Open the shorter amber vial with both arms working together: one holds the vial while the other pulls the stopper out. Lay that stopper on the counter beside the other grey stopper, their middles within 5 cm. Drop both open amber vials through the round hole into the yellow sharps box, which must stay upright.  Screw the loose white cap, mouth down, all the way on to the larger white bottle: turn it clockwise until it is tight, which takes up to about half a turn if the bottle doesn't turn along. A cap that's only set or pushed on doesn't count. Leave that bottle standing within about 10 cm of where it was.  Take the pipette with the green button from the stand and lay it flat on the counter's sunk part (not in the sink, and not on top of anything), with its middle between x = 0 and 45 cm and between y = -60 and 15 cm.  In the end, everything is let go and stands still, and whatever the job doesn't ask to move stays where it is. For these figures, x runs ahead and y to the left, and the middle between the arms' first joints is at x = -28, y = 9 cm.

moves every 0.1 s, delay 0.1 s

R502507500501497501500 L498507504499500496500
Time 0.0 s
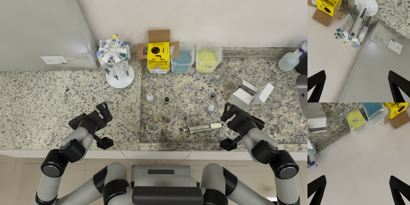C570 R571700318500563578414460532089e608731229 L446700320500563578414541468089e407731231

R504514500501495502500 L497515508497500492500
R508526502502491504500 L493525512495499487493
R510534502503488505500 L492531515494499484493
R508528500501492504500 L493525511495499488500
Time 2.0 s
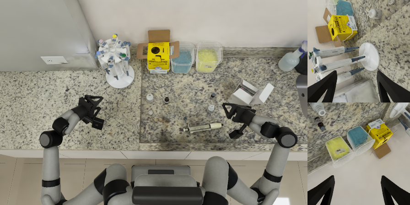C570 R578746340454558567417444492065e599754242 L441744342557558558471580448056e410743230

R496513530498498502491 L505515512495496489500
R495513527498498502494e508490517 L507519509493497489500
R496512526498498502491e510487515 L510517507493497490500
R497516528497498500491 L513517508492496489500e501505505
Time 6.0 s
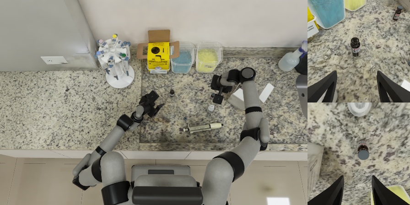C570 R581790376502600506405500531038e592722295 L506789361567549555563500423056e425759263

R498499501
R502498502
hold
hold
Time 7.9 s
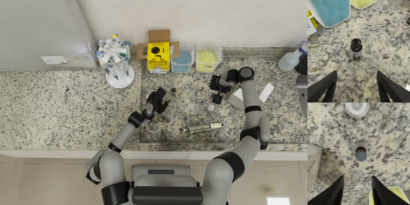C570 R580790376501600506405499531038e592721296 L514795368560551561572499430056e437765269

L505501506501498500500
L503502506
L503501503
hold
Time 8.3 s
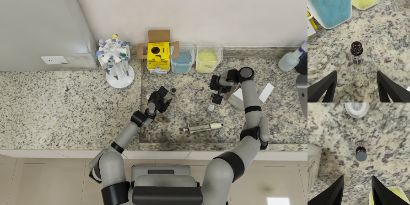C570 R580790376501600506405499531038e592721296 L516796370559551563574499432056e440766270

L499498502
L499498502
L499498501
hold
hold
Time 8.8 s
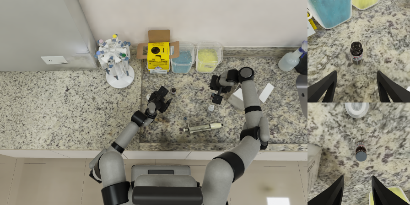C570 R580790376501600506405499531038e592721296 L516796370558551563574500432056e440766271

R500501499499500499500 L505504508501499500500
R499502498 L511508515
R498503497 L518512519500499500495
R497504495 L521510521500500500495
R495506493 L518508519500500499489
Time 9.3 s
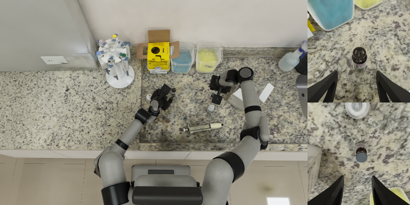C570 R580791376502600506405500531038e592721296 L519800375557551564575501434055e445766274

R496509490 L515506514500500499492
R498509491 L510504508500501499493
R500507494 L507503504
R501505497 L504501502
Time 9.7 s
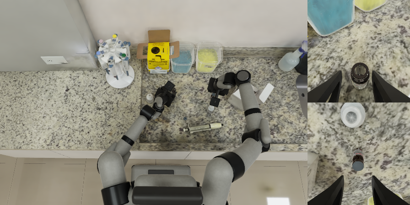C570 R578793373502600506405500531038e594723294 L524803381556551565575501434042e451766279

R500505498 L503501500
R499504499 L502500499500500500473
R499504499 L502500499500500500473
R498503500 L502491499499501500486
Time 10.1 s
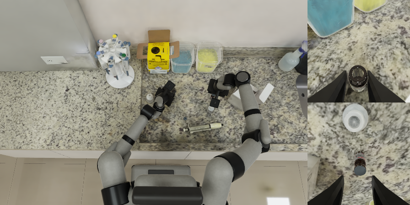C570 R578795372503600505405501531038e594723293 L525803382557551565575501434027e452766279

R498504499 L501482499499501500490
R497503500 L496469501500499500490
R497503500 L490463503501498500491
R497502500 L488470502
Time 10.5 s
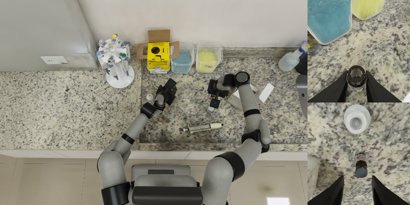C570 R579796372503600505405502531038e594724293 L526795381557551564575500433025e451765280

R498502499 L477476505501495500490
R499502499 L470481505500493500490e493502494
L466481506500492500490
L478492501499495500490
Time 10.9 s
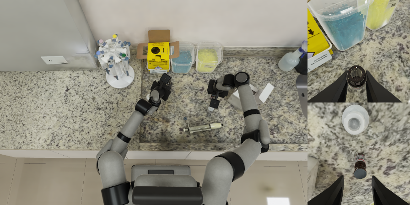C570 R578796372503600505405501531038e593724293 L517784384553550569579501438025e448764280

L479492501499496500490
L472488502499494500490
L464483506500492500490
L478490503500495499490
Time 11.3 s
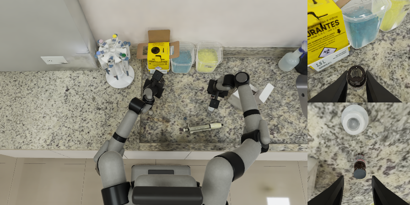C570 R578797372503600505405501531038e593724293 L507778386548550573583501444025e445764278

L480492501499496500490
L473487503499494500490
L466480507500492500490
L478488504500495500490
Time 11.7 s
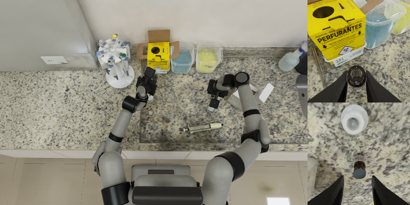C570 R578797372503600505405501531038e593724293 L497773388542550576587501451025e444764278

L490486510500495500490
L491479520500493500490
L492472525501492499490
L494479517501495499490
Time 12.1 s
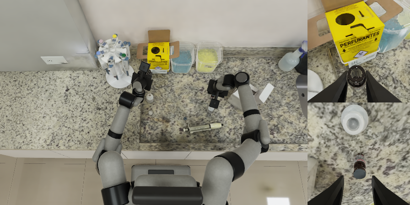C570 R578797372503600505405501531038e593724293 L492767393535550579591501459025e446763281

L501487514500496499490
L503492514499496499490e519497513
L504490515500497499490e520497513
L504487513501498499490
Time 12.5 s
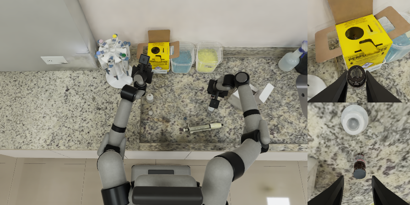C570 R578797372503600505405501531038e593724293 L492763399531550581593501464024e451761287

L502492510500498500490
L500495507499497500490
L499495506
L499495507
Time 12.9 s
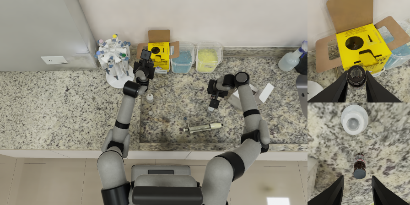C570 R578797372503600505405501531038e593724293 L494760403530549582594500466024e455759290

L498494507500498501490
L499495507e512499504
L499496505500498500490e512501502
hold
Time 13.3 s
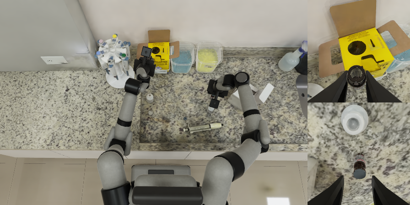C570 R578797372503600505405501531038e593724293 L494757406527549583595502468024e458758292

L499502499
L499503499
L499502499
hold
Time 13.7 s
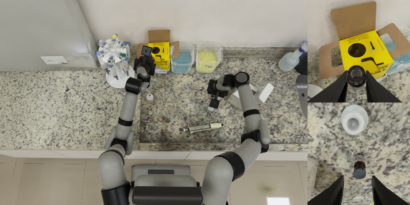C570 R578797372503600505405501531038e593724293 L494757406527549583595501468025e459758293

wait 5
R499504500 L502501508
R498506501500501500500 L503503517
R498507500 L507502528
R499506500 L509496535
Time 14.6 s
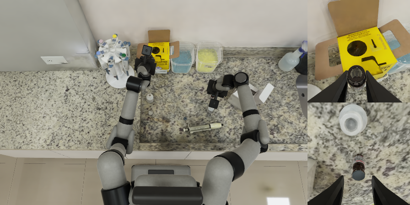C570 R578797372503600505405501531038e593725293 L494761408527551581595500469025e460757294

R500504501 L510495532
R500503501 L511497532
R500502500 L511499535
R501501500 L509497522
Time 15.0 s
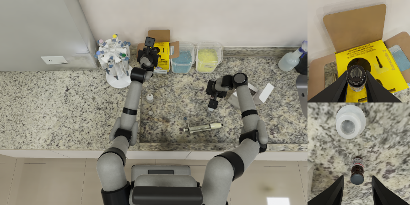C570 R577799372503600505405501531038e592726294 L498763422527551582595500469025e465749302

L506500510
L503509506
R501500501500500500474 L501514504
R501500501500500500474 L500508502
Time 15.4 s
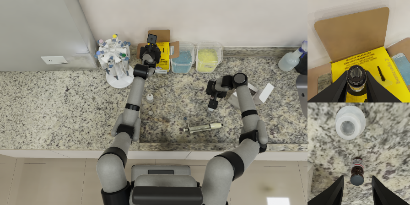C570 R577799372503600505405501531033e592726294 L500766426527550582595500469025e468744305

R500494501500500500485 L501500501501501499524
R499488500500500501495 L501498501501501499524
R497477499500499500495 L498496492502504499517
R498468498500497498495 L496493483503507498500
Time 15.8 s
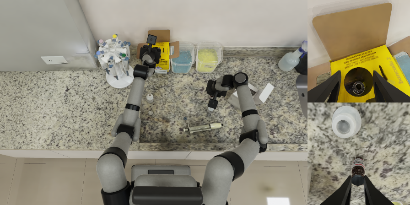C570 R576797372500600505405499531017e593725294 L500766427528549582595499468046e467745304

R490467497501494498505 L489494473503510497500
R485470496501491498500 L488499466503513497500
R485478494500491498500 L489500468503512498500
R482479492500491498500 L495502466503512497500
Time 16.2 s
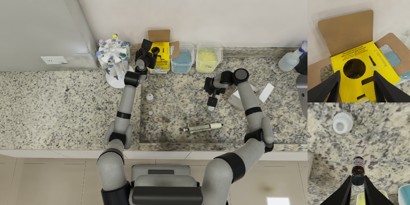C570 R570786371500600505403499523017e595719293 L497761417542542580589496455046e457753297

R479478490500490499500 L501502463503514496500
R481481492501491499500 L502503470503512497500
R482484492501491498500 L506508472503511498500
R479487489500491498500 L512508469504512496500
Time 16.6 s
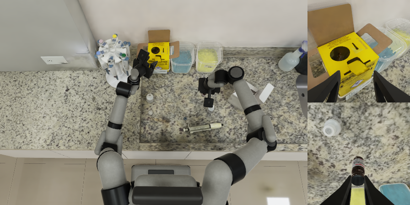C570 R562780368499600506401499513017e596715293 L497761405556537574581494442046e448759288

R477488490500491499500 L513508470504512496500
R477487492501491499500 L513512470503512497500
R475487491501491499500 L516511467504513496500
R475488490500491499500e495486505 L518509468503513496500e495510478
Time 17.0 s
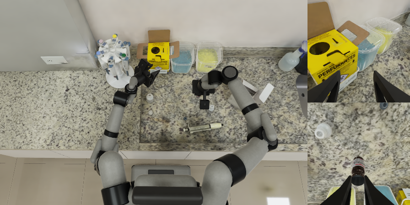C570 R553775364500600506400500500017e595712293 L502763393570528566569493428046e443763279

R477489492500491499500e494485506 L518512467503513496500e496510479
R477487494501492500500 L518510467504513496500
R479489495501494500500 L516511469504512497500
R484491496501495500500 L517512468503512497500
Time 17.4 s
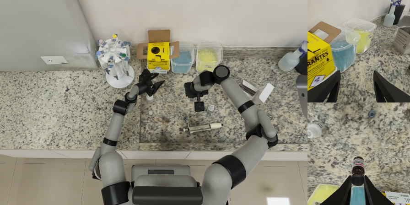C570 R546773361500600505400501491017e594709295 L508765382581520555558493419046e441766272

R489496496500496499500 L518510466504513496500
R494497497500497499500 L518509468504513496500
R496497498e497490501 L521512470503513496500
R498498499e498489501 L523511473504513496500
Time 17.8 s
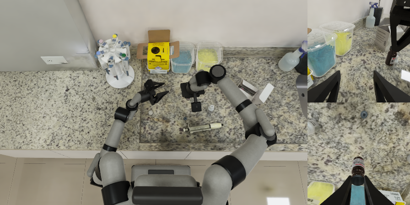C570 R540770359499600505401500485017e592707296 L515769369591512541541495409046e439768265

R500497501 L522513476503512497500
R503498502 L511510486501507499500
R501499501 L511507491502506499500
L514506492503506499500
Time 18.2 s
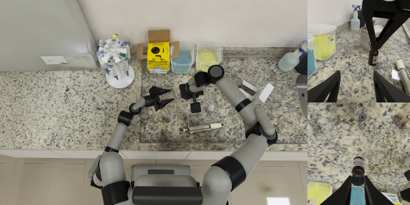C570 R539770358499600505401500484017e592705296 L521773362595507529529497405046e440769263

L516508492502507499500
L513503493502506499500
L510502496502504499500
L509501496502504499500
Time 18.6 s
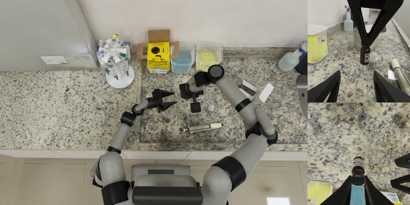C570 R539770359499600505401500484017e592705296 L526776359597504523523497403046e442770264

L509502495502504500500
L508502495502504500500
L509501496502504500500
L507502497502503500500
